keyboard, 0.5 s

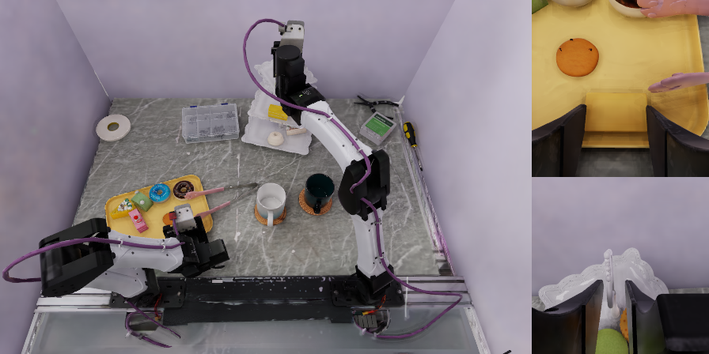R 75 614 774, 5 7 100, 100 -4 -5, 24. L -219 921 363, -32 42 85, 94 2 34, 55. Camera 944, 2 86 52, 100 -2 0

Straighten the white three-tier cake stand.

R> x1 L> x7
